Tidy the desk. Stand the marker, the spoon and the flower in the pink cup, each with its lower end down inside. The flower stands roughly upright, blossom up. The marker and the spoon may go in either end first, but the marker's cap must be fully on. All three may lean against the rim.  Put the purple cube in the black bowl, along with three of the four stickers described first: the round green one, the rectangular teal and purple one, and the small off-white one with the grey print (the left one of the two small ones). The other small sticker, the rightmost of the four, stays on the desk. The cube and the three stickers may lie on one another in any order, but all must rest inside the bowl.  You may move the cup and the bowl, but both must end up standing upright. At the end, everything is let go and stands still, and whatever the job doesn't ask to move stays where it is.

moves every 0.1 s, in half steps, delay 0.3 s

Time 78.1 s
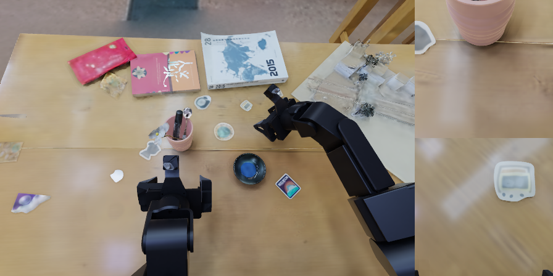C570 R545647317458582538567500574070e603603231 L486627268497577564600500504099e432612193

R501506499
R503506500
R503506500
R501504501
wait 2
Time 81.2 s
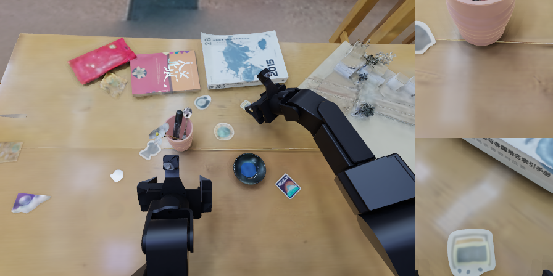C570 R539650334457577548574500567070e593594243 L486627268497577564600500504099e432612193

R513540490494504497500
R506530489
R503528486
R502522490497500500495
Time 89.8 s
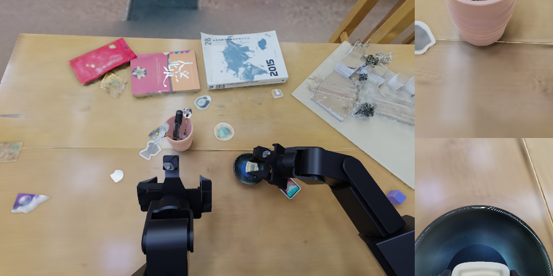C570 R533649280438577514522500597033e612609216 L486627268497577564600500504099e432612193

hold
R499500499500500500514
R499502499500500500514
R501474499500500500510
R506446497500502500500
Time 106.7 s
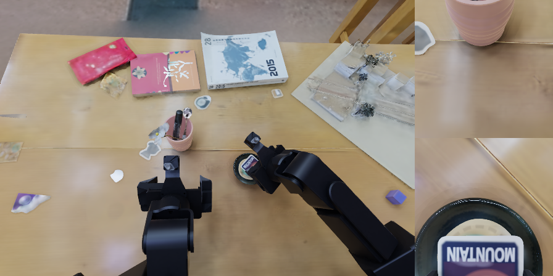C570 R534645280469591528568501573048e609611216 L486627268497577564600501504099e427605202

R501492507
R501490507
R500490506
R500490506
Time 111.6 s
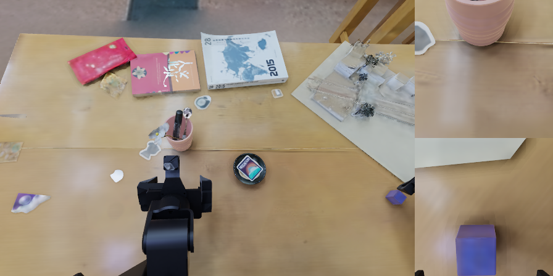C570 R639644260514598511564500423064e650590187 L486627268497577564600501504099e427605202

R496502499
hold
hold
hold
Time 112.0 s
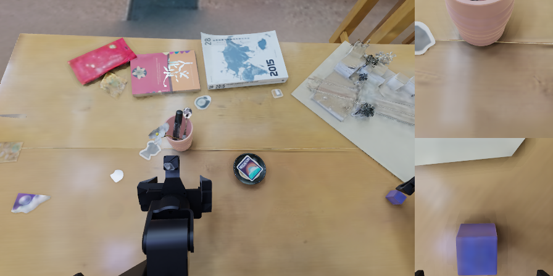C570 R639645260514598511564500423064e649591187 L486627268497577564600501504099e427605202

R499518501501498499500
R497536503501496499500
R499544499
R507538499e494508500
R513528504e500502503
R517520506
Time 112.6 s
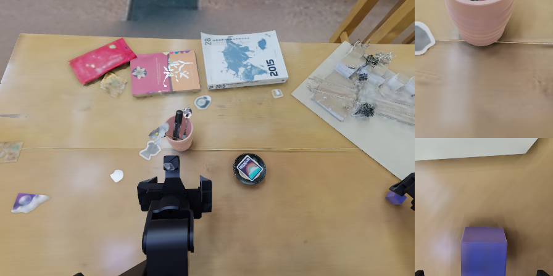C570 R637649260514598512567499425064e648593186 L486627268497577564600501504099e427605202

R510510504500500500460
R501506504500500503460
R504498504501502501460
R504496504500502500469
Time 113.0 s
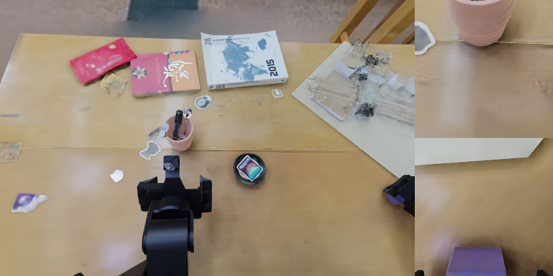C570 R638655260514598511566499425058e647594186 L486627268497577564600501504099e427605202

R503498503500502500473
R506496506500502500473
R504498501500502500473
R504500501
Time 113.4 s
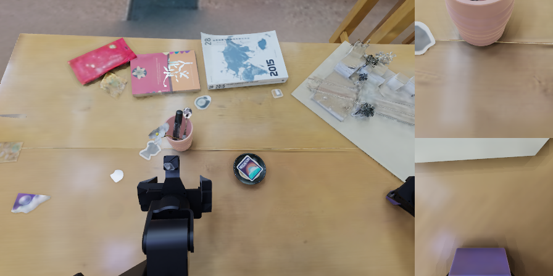C570 R638656260514598511567499425027e646595186 L486627268497577564600501504099e427605202

R504500501
hold
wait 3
R503490503
R506482506
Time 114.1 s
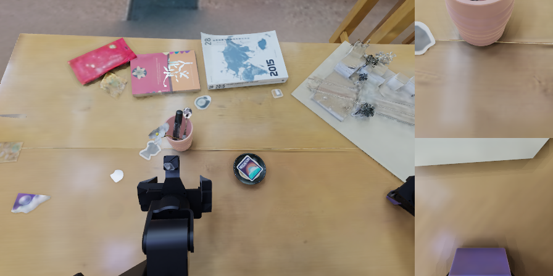C570 R639656260514598511566499425027e646595186 L486627268497577564600501504099e427605202

R506472511
R507464516
R507446518504496496490
R504434518504494496490
R470428524506482497490e529452530
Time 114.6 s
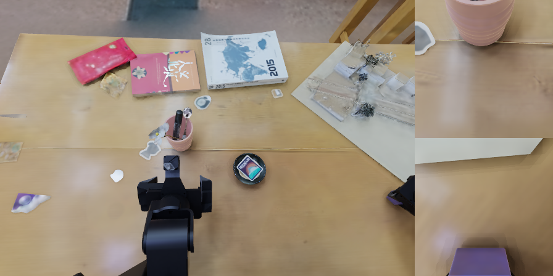C570 R639655260512599509565499424027e647593187 L486627268497577564600501504099e427605202

R442434526507476496490e524454538
R418442525506468497490
R409448522504468499490
R411452520506466497490
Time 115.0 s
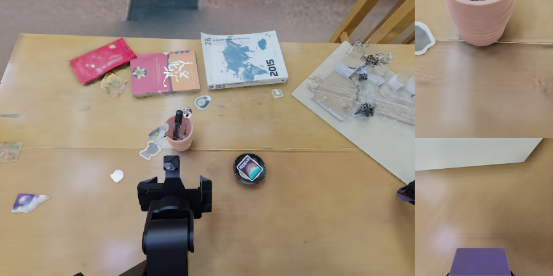C570 R637646262513599509567498425027e650588191 L486627268497577564600501504099e427605202

R408456523507464499490
R392470522504462499490e485478571
R378482524504460499490e472482583
R364488521504456501490
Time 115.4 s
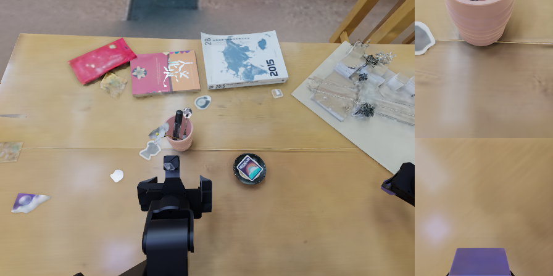C570 R620639265510599511579499439027e650584201 L486627268497577564600501504099e427605202

R361494518503458503490
R365494517503458503490
R368488523504458501490e441490586
R371490520504460501490e437484587
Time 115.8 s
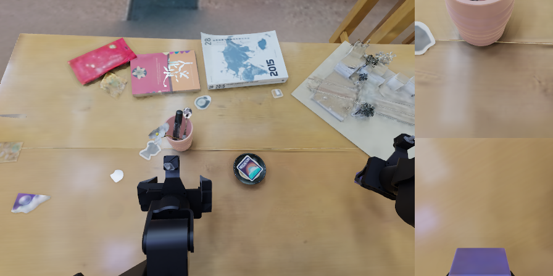C570 R600637269509599514591498459027e645581215 L486627268497577564600501504099e427605202

R374490520503458500490
R373494519503460500490
R377498517503462500490
R378494521503462500490
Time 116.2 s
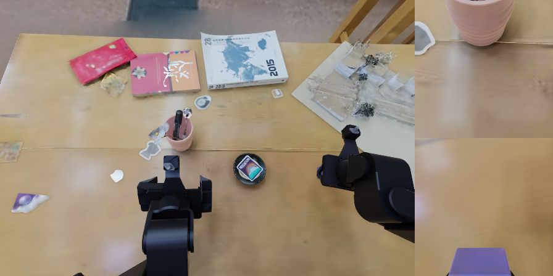C570 R575636273503599516599499485027e633581231 L486627268497577564600501504099e427605202

R384494522503464500490e416474566
R399498520504468499490e424470557
R415500519506472497490
R442516512504482499490
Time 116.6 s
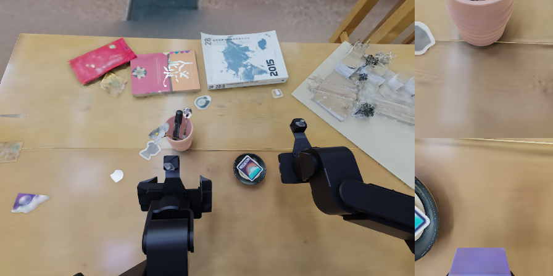C570 R551637277498599515599501511027e618582242 L486627268497577564600501504099e427605202

R462528504501488499490
R482536501500492500490e480504505
R487540498e484508501
R493540493500494497490
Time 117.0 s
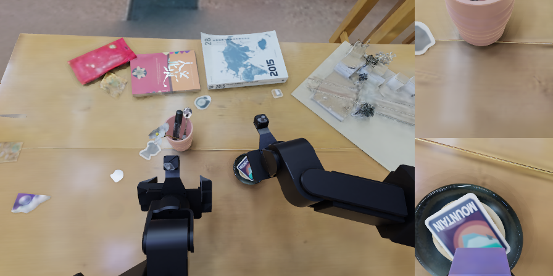C570 R536638280495599516596500527027e606579249 L486627268497577564600501504099e427605202

R492534497
R493524490
R494510491
R490498496
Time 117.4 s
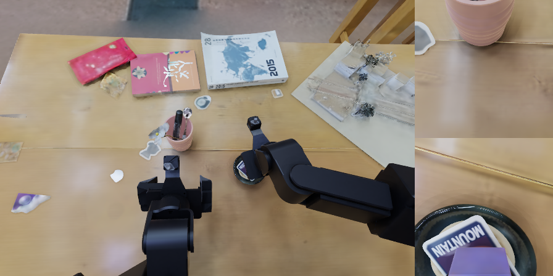C570 R535645281495599516596500529027e604580250 L486627268497577564600501504099e427605202

R490498496
R490498496
R490496496
R492498494
R494500494
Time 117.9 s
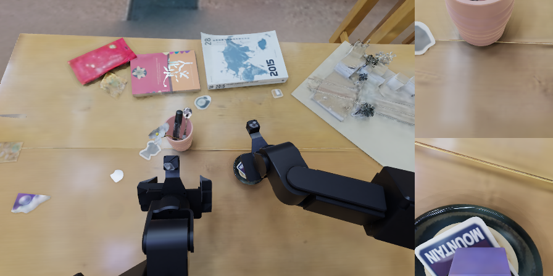C570 R535647281496599516596500528027e603582249 L486627268497577564600501504099e427605202

R496500496
R496500496
R497498497
hold
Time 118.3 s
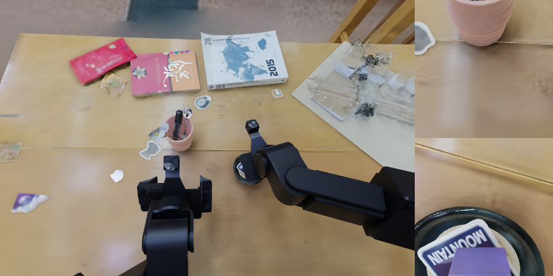C570 R534647281496599516596500529027e603582249 L486627268497577564600501504099e427605202

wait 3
R497504494
R494506491
R494508491500500500514
R496504496500500500514
R500502500500500500513
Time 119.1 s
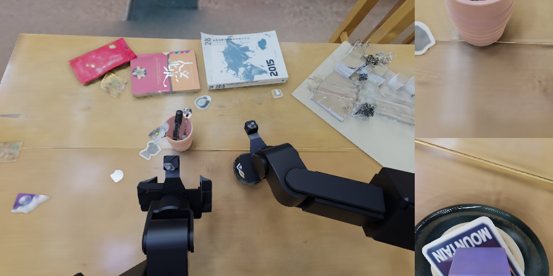C570 R534648280495599516595500530027e603583249 L486627268497577564600501504099e427605202

hold
R500476500
R501452499
R511434483518494507540
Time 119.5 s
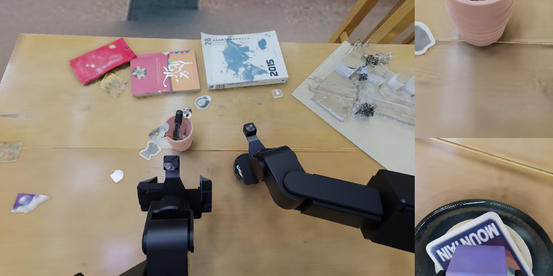C570 R533648279495599516595500530039e602583249 L486627268497577564600501504099e427605202

R524422479538492513540
R546442447539490515540
R546458433541488516528
R539476423532486516516
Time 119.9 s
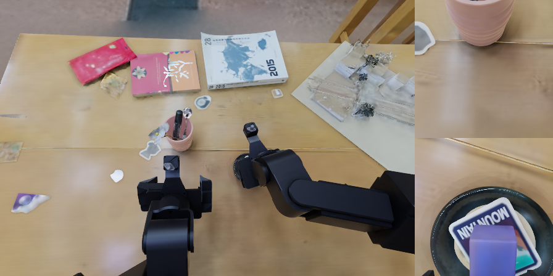C570 R532640277492596525595500531062e605582248 L486627268497577564600501504099e427605202

R536478434527488513506
R532480458523494509500
R526486469514496506500
R519496485
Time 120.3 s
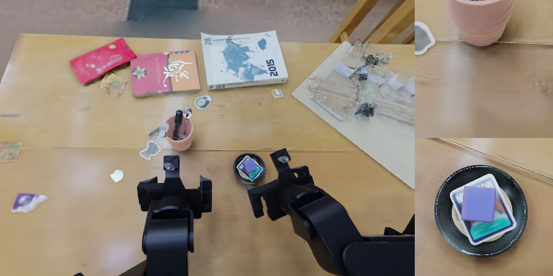C570 R539631267478583551592500539098e618584240 L486627268497577564600501504099e427605202

R517502497e516504485
R514502503e510504490
R516504504
R515498513
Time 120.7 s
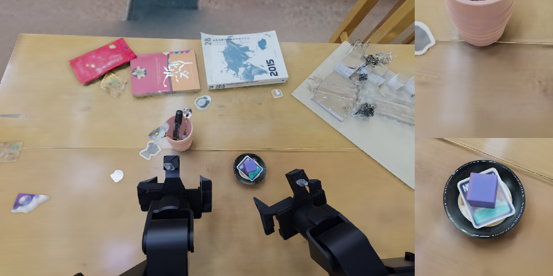C570 R541628262472577558590500543098e624586235 L486627268497577564600501504099e427605202

R515496513
R514498511
R507500507
R504500504
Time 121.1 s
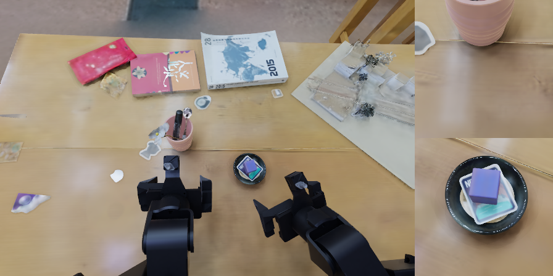C570 R541628261473577557590500543098e624587234 L486627268497577564600501504099e427605202

hold
hold
hold
hold
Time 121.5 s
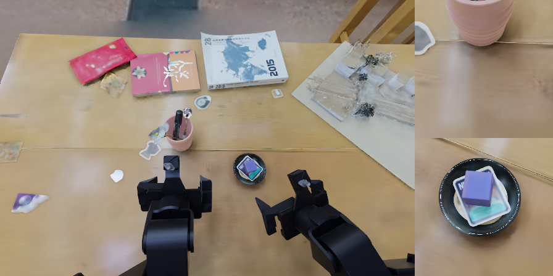C570 R542628262473577558591500542098e625586234 L486627268497577564600501504099e427605202

hold
hold
hold
hold
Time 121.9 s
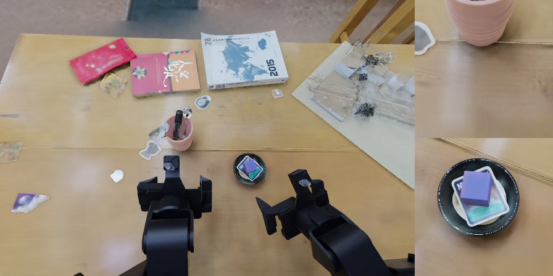C570 R542628262473577558591500542098e625586234 L486627268497577564600501504099e427605202

hold
hold
hold
hold
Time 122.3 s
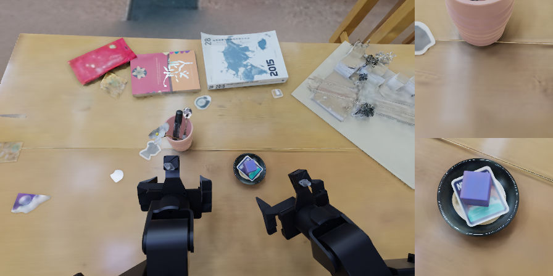C570 R543628262473577558591500542098e625586234 L486627268497577564600501504099e427605202

hold
hold
hold
hold
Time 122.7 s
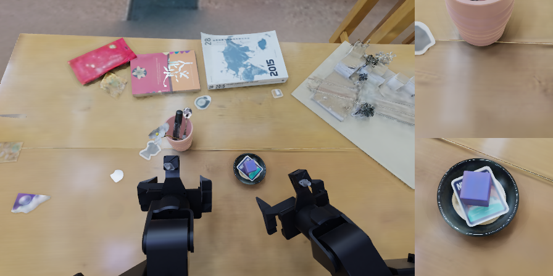C570 R543628262473577558591500542098e625586234 L486627268497577564600501504099e427605202

done
